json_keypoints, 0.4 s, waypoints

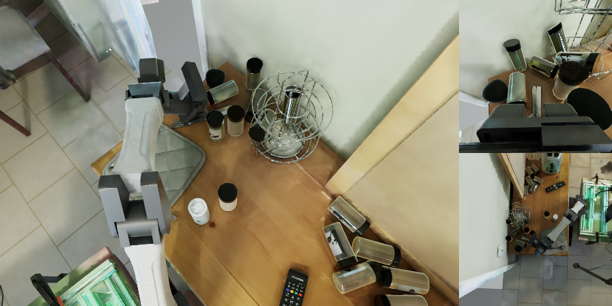R 400 379 16, 80 -23 -56, -34 -94 -9, 4. Camera 171 -14 732, 26 32 -91, 77 -64 -1
{"arm": {"points": [304.8, 406.5, 83.8, 404.3, 390.5, 17.5, 396.2, 367.7, 15.2]}}

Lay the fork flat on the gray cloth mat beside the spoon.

{"arm": {"points": [276.0, 399.6, 127.4, 371.1, 382.2, 55.6, 364.5, 363.4, 54.3]}}
